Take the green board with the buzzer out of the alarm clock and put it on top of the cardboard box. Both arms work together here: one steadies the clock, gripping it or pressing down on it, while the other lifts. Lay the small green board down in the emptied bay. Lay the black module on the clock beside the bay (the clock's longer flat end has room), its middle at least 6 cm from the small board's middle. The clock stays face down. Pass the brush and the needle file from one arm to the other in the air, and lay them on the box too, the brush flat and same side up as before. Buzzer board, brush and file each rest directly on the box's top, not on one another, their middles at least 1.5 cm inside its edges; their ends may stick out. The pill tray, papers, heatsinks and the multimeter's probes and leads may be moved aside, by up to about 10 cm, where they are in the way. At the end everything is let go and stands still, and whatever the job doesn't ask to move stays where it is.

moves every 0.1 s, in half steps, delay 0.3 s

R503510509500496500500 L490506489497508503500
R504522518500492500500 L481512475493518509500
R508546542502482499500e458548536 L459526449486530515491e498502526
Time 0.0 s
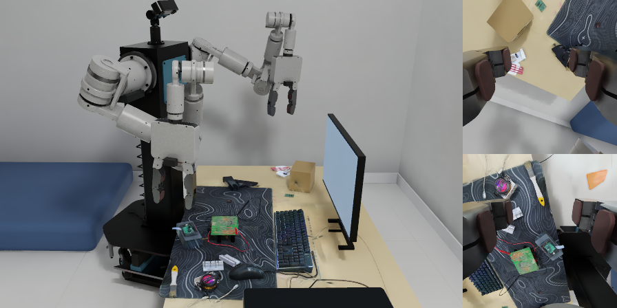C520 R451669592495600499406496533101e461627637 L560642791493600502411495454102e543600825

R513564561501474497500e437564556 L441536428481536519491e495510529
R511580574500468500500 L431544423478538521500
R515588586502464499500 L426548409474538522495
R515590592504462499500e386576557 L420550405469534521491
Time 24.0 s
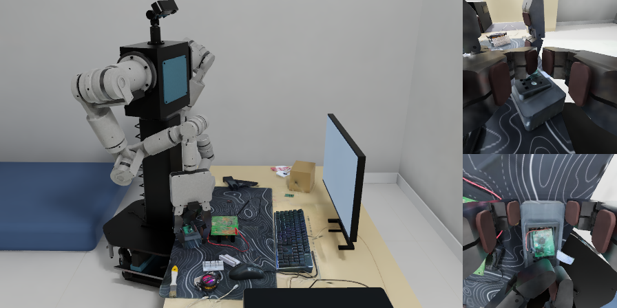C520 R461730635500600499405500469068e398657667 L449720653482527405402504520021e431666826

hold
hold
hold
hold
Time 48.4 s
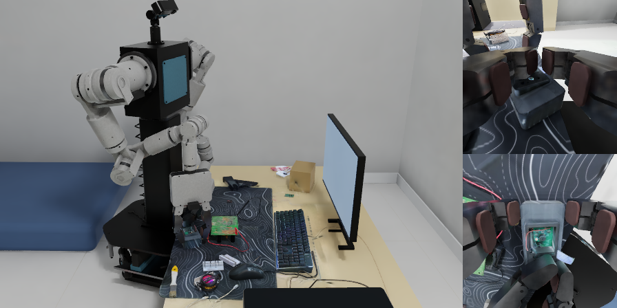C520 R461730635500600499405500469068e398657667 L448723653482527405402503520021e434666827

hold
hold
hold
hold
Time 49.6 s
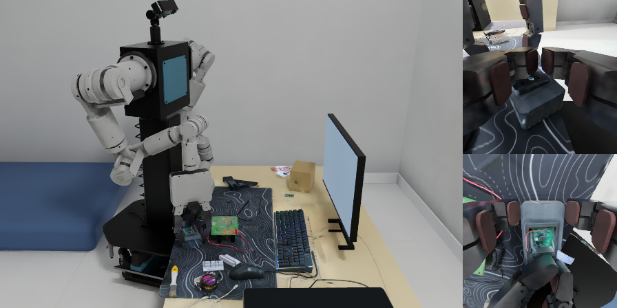C520 R461730635500600499405500469068e398657667 L448723653482527405402503520020e434666827

hold
hold
hold
hold
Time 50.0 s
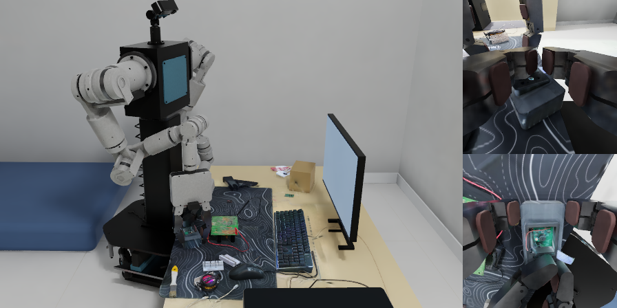C520 R461730635500600499405500469068e398657667 L448723653482527405402503520021e434666827

hold
hold
hold
hold
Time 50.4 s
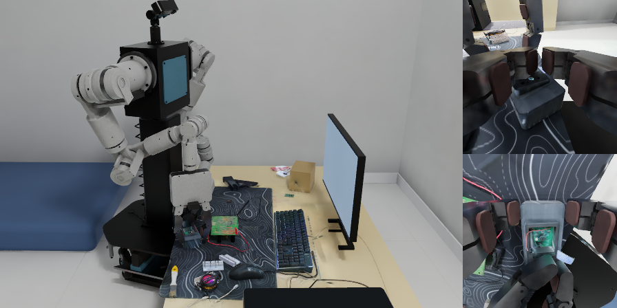C520 R461730635500600499405500469068e398657667 L448723653482527405402503520020e434666827

hold
hold
hold
hold
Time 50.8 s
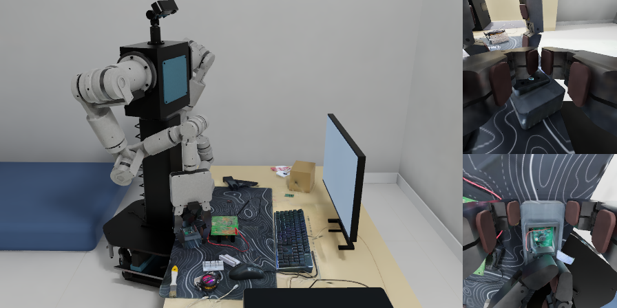C520 R461730635500600499405500469068e398657667 L448723653482527405402503520020e434666827

hold
hold
hold
hold
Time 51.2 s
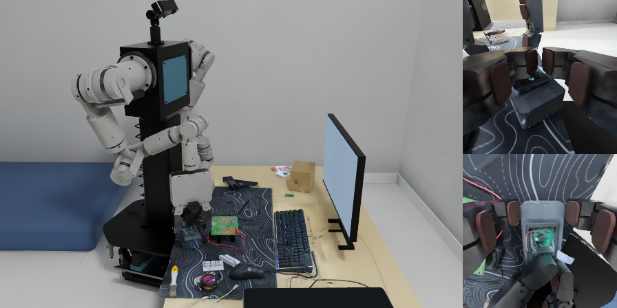C520 R461730635500600499405500469068e398657667 L448723653482527405402503520021e434666827

hold
hold
hold
hold
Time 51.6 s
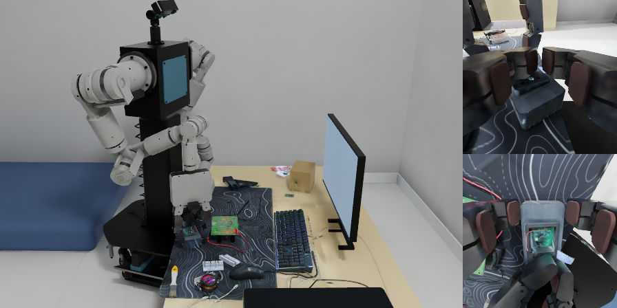C520 R461730635500600499405500469068e398657667 L448723653482527405402503520020e434666827

hold
hold
hold
hold
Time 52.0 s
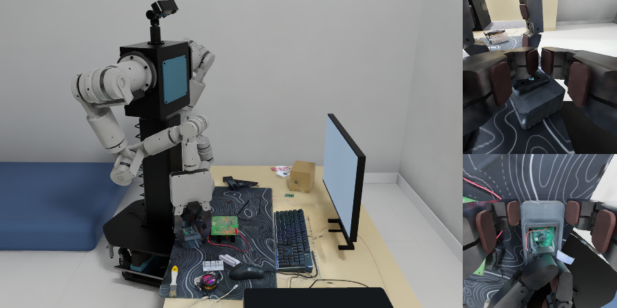C520 R461730635500600499405500469068e398657667 L448723653482527405402503520020e434666827

hold
hold
hold
hold
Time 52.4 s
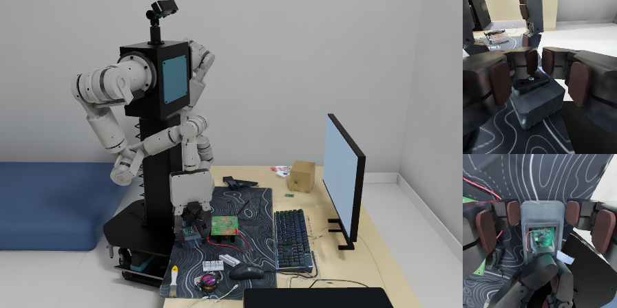C520 R461730635500600499405500469068e398657667 L448723653482527405402503520021e434666827

hold
hold
hold
hold
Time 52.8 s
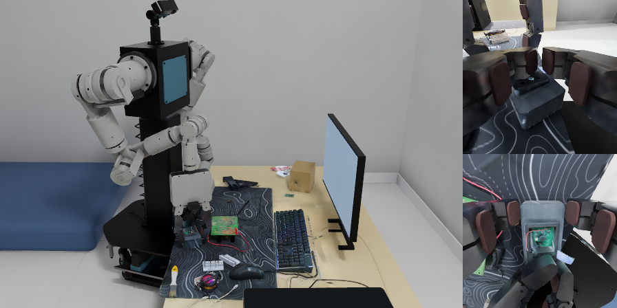C520 R461730635500600499405500469068e398657667 L448723653482527405402503520020e434666827

hold
hold
hold
hold
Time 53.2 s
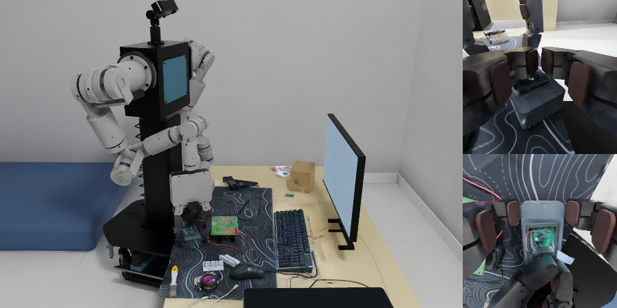C520 R461730635500600499405500469068e398657667 L448723653482527405402503520020e434666827

hold
hold
hold
hold
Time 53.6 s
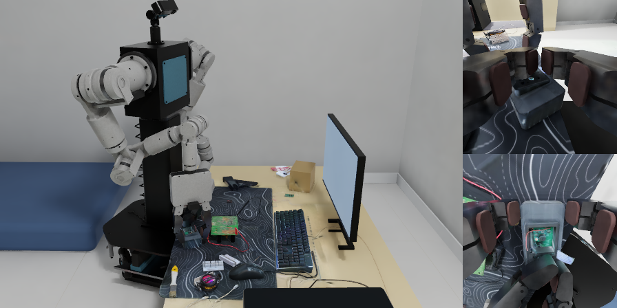C520 R461730635500600499405500469068e398657667 L448723653482527405402503520020e434666827

hold
hold
hold
hold
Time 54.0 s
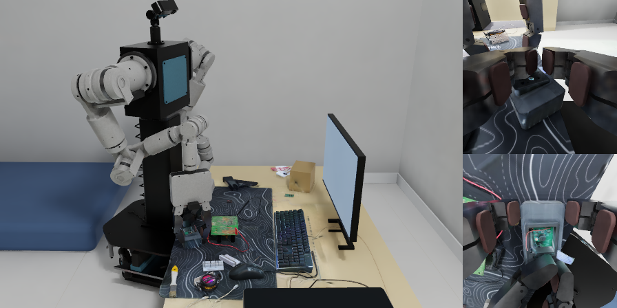C520 R461730635500600499405500469068e398657667 L448723653482527405402503520021e434666827

hold
hold
hold
hold
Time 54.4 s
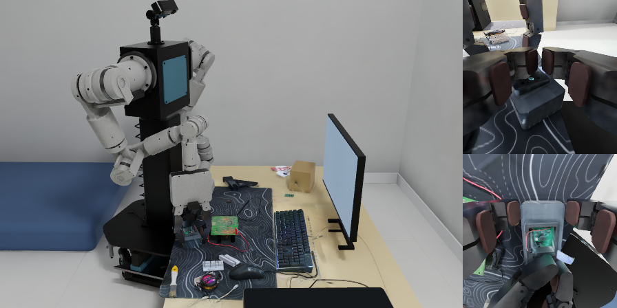C520 R461730635500600499405500469068e398657667 L448723653482527405402503520020e434666827

hold
hold
hold
hold
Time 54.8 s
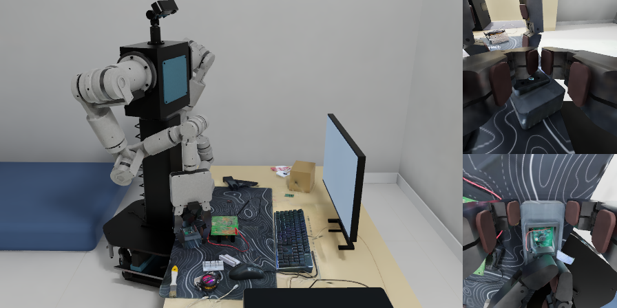C520 R461730635500600499405500469068e398657667 L448723653482527405402503520020e434666827

hold
hold
hold
hold
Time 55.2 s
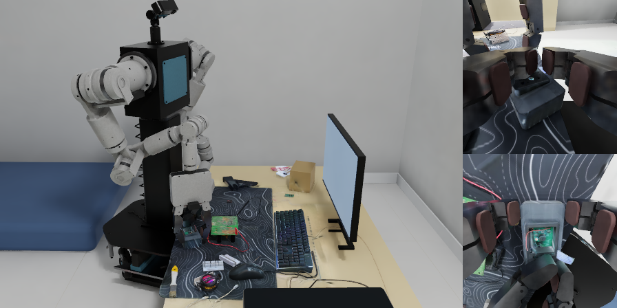C520 R461730635500600499405500469068e398657667 L448723653482527405402503520021e434666827

hold
hold
hold
hold
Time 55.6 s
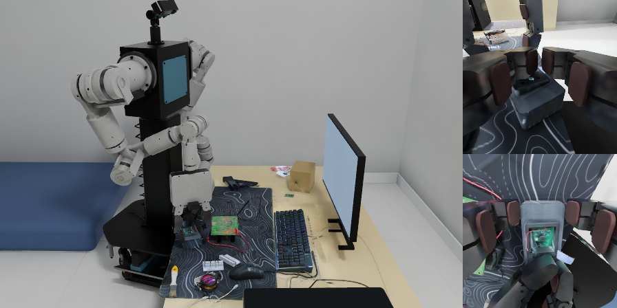C520 R461730635500600499405500469068e398657667 L448723653482527405402503520020e434666827

hold
hold
hold
hold
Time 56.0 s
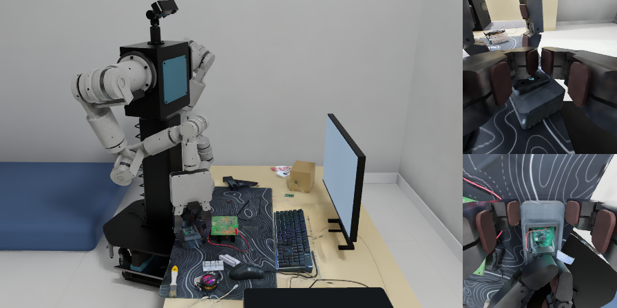C520 R461730635500600499405500469068e398657667 L448723653482527405402503520020e434666827

hold
hold
hold
hold
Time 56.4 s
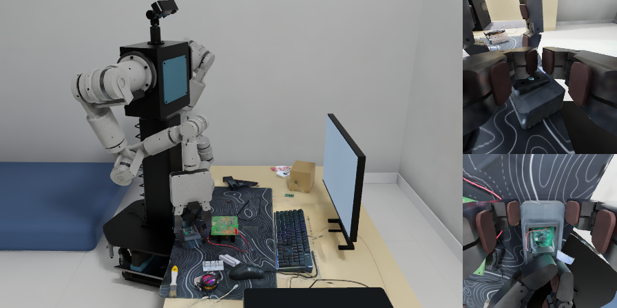C520 R461730635500600499405500469068e398657667 L448723653482527405402503520021e434666827

hold
hold
hold
hold
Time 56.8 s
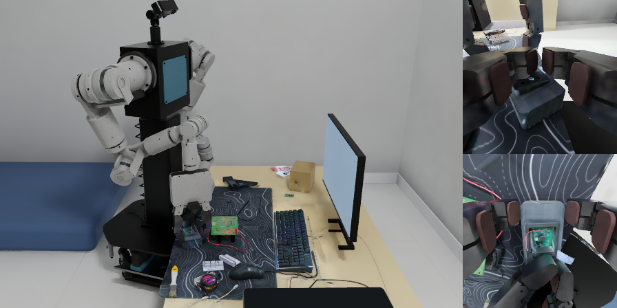C520 R461730635500600499405500469068e398657667 L448723653482527405402503520020e434666827

hold
hold
hold
hold
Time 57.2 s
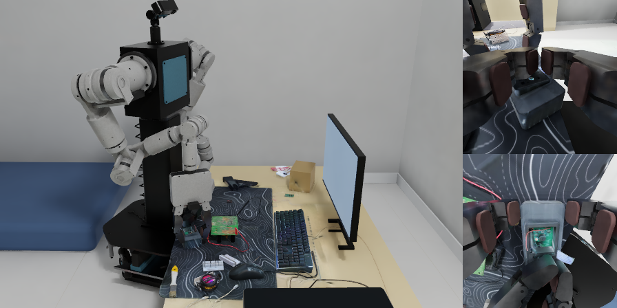C520 R461730635500600499405500469068e398657667 L448723653482527405402503520020e434666827

hold
L500492500
L500484500
L504482494510500503494
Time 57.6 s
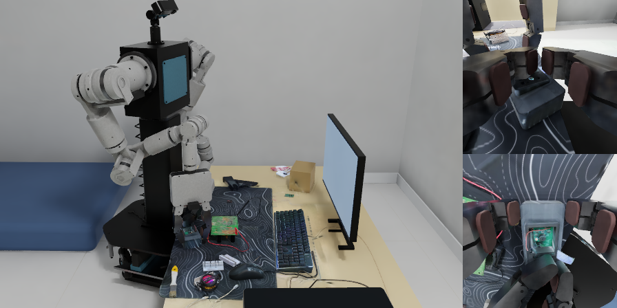C520 R461730635500600499405500469068e398657667 L448723653482527405402503520021e434666826

L506486492519500506495
L512486481533496510500
L516492473545496514500e467486389
L524486464551496514500e517490361
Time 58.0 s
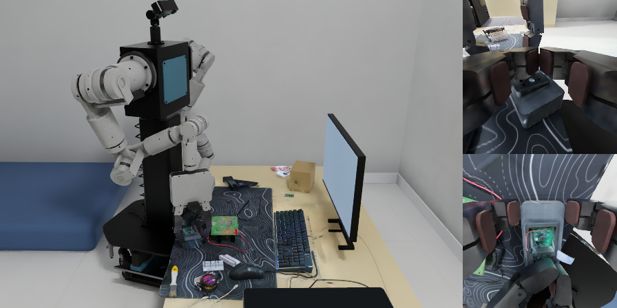C520 R461730635500600499405500469068e398657667 L449722653481532407402501520015e431666823

L528488465557498512500
L525484464549496513500
L524486466539498508500e678498415
L519504481527502503500e643494450
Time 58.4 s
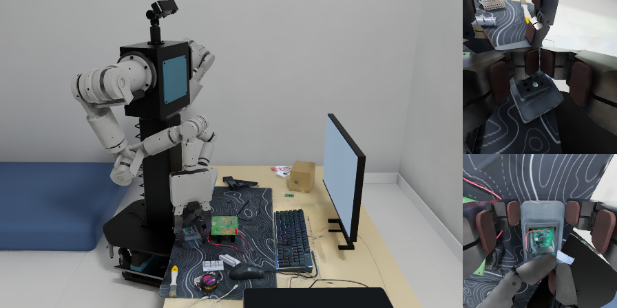C520 R461730635500600499405500469068e398657667 L451723650478561424403483515014e429663801

L523506486512502498500
L509510490
L506510492e534498501
L502508495e529500503
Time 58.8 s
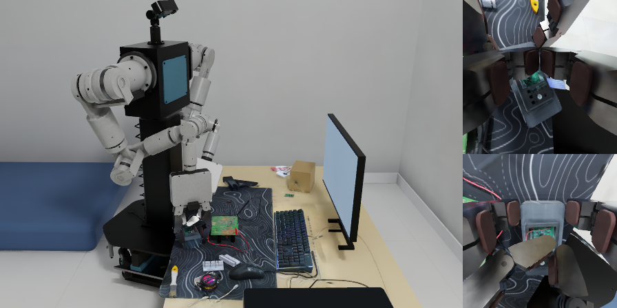C520 R461730635500600499405500469068e398657667 L454721644474576441404474508015e454662782

L504504501
hold
hold
hold
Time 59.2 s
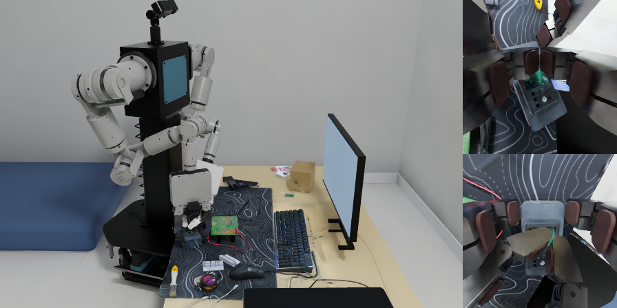C520 R461730635500600499405500469068e398657667 L455723643474577442404474508015e460661782

L501504496
L499506492
L498508494
L499506496e520500502
L500506500e520500503
L503508503
